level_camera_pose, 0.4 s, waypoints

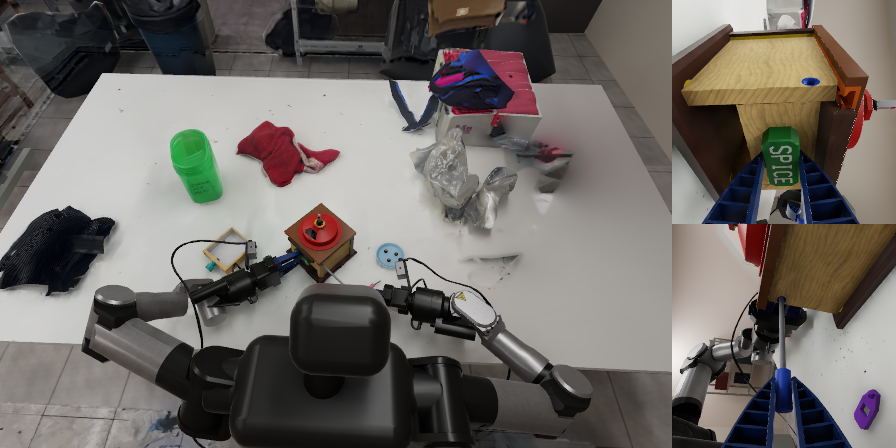R 43 952 409, -95 13 28, 19 96 18, 14. L -110 975 527, 87 1 50, 1 -100 1, 28. Camera 1051, 0 83 55, 100 0 0
R511738352405513528519596518014 L473744382587501550501400501028

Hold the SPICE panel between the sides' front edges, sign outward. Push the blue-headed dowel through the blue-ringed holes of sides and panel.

R502738361405513528519596518000 L473744382587501550501400501000
